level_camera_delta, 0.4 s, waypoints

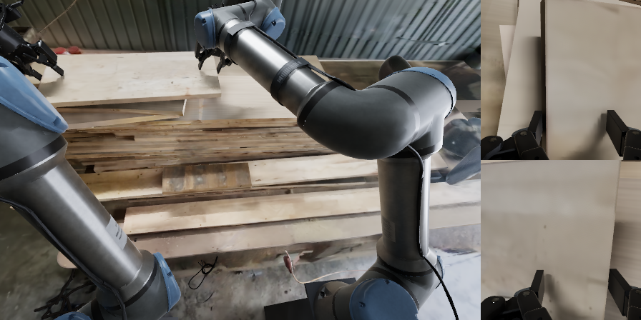R -67 490 722, -35 93 6, 91 33 26, 62. L -552 495 627, 29 93 21, 93 -33 17, 62. Camera 849, 7 82 57, 100 -9 0

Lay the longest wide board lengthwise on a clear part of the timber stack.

R523495500500499501499 L535496507501501499499
